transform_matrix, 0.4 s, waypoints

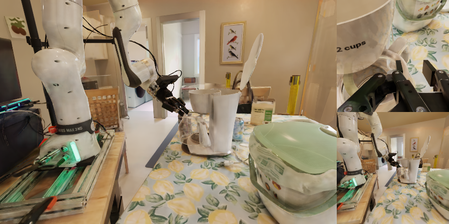R 438 103 214, 59 -62 -52, -73 -69 1, 36. Camera 276 -625 426, 11 96 -27, 99 -13 -5
matrix: 0.360 -0.726 0.586 0.438 -0.371 -0.688 -0.624 0.103 0.856 0.007 -0.517 0.214; gripper: 0.036

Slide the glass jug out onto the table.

matrix: 0.363 -0.729 0.580 0.451 -0.386 -0.684 -0.619 0.099 0.848 0.000 -0.530 0.191
